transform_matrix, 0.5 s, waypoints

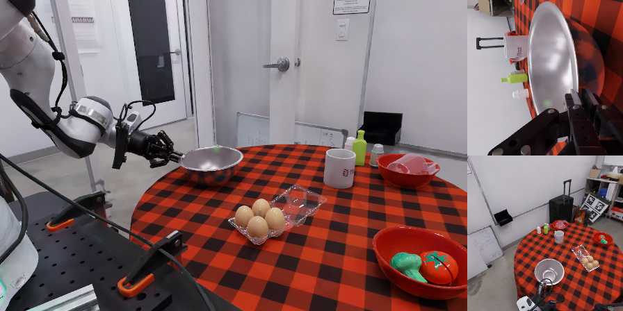R 570 292 73, 46 -82 -34, -17 30 -94, 9. Camera -16 -399 416, 73 59 -36, 62 -78 -3
matrix: -0.871 -0.168 0.462 0.570 -0.491 0.297 -0.819 0.292 0.000 -0.940 -0.341 0.073; gripper: 0.009

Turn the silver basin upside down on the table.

matrix: -0.785 -0.395 0.477 0.572 -0.560 0.125 -0.819 0.288 0.264 -0.910 -0.319 0.131; gripper: 0.000
